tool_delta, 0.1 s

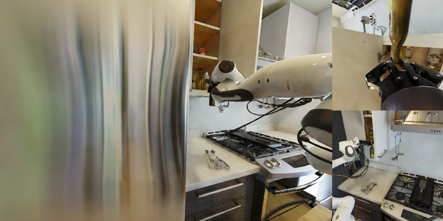R 375 -153 851, 25 7 97, -97 1 25, 26. Camera 444, 0 9 100, 100 -2 0

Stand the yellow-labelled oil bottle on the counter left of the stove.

R517493497511493501474
